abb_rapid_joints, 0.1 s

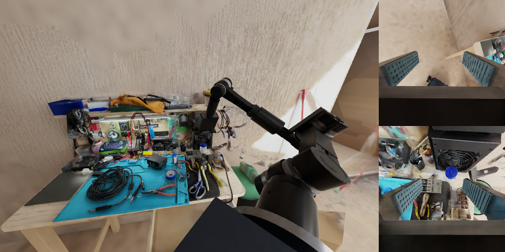R joints 32 0 -102 76 101 41, 490 -613 148, 39 -27 -88, -55 -83 1, 77. L joints -72 -1 -107 77 -126 123, 350 499 302, 55 0 -83, 50 -81 32, 83. Torso joints 162. Base. Head -48 22. Camera 81 -35 513, 62 -69 -37, -75 -67 -1
T_ROB_R: MoveAbsJ [32.0,0.4,-102.5,76.4,101.1,40.7], vmax, fine, tool0;
T_ROB_R: g_MoveTo 77.0;
T_ROB_L: MoveAbsJ [-71.8,-0.6,-107.4,77.5,-126.5,122.8], vmax, fine, tool0;
T_ROB_L: g_MoveTo 82.6;
Set_torso [162.0];
Set_base [0.0,0.0,0.0];
Set_head [-48.5,21.9];

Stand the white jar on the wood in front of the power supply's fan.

T_ROB_R: MoveAbsJ [34.1,3.1,-101.2,77.3,103.2,41.3], vmax, fine, tool0;
T_ROB_R: g_MoveTo 84.4;
Set_head [-48.4,21.9];
